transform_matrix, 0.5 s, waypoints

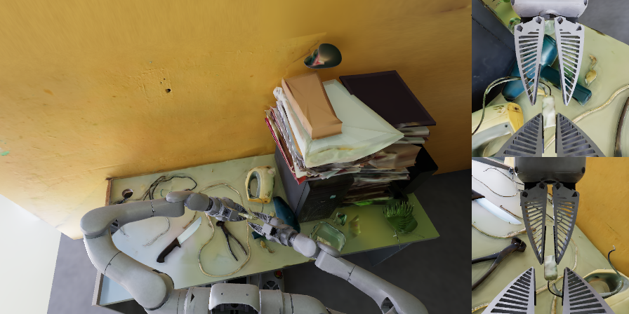R 412 -64 138, 55 65 -52, 83 -33 45, 40. L 428 -25 137, 15 -64 -76, -83 33 -45, 17. Camera -102 -7 1374, 57 2 -82, 4 -100 0
right matrix: -0.121 0.827 0.550 0.412 0.680 -0.334 0.652 -0.064 0.723 0.453 -0.522 0.138; gripper: 0.040
left matrix: -0.537 -0.829 0.153 0.428 -0.695 0.332 -0.638 -0.025 0.478 -0.449 -0.755 0.137; gripper: 0.017

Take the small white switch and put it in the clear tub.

right matrix: -0.118 0.827 0.550 0.412 0.681 -0.336 0.651 -0.064 0.722 0.452 -0.523 0.138; gripper: 0.000
left matrix: -0.537 -0.830 0.153 0.427 -0.696 0.332 -0.637 -0.025 0.477 -0.448 -0.756 0.137; gripper: 0.000
